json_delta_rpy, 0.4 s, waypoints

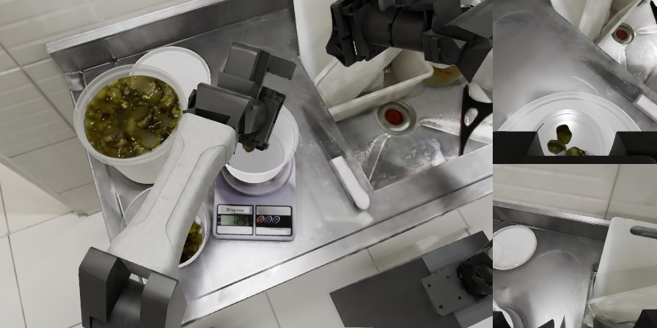R 440 -222 220, 78 21 -59, 25 -97 0, 46. L 374 -41 108, 27 -47 -84, -75 -65 12, 22. Camera 84 99 764, 35 -14 -92, -38 -93 0

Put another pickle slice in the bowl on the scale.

{"right": {"position": {"x": -0.1, "y": 0.0, "z": 0.2}, "rotation": {"roll": 0.0, "pitch": -0.1, "yaw": 0.0}, "grip": 0.61}, "left": {"position": {"x": -0.3, "y": -10.6, "z": -17.4}, "rotation": {"roll": 1.0, "pitch": 0.2, "yaw": -1.0}, "grip": 0.29}}
